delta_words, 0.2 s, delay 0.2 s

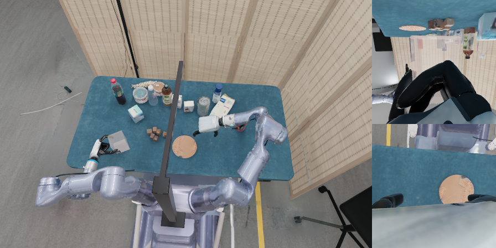R 117 1036 492, -1 97 -23, -100 -2 -2, 94, tips -15 76 134, -22 157 138, -27 79 87, -39 82 70, -56 79 65. L -387 1145 482, 89 17 41, -42 -2 91, 74, tips 12 85 127, 27 148 140, 30 80 88, 41 82 68, 57 79 64. Camera 1295, 1 88 47, 100 -2 0

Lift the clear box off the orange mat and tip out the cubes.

R right 50 near 12 tipaway 0 open 7t500501500i500499500 L left 32 down 40 near 10 ccw 4 close 44t500499500i500499500
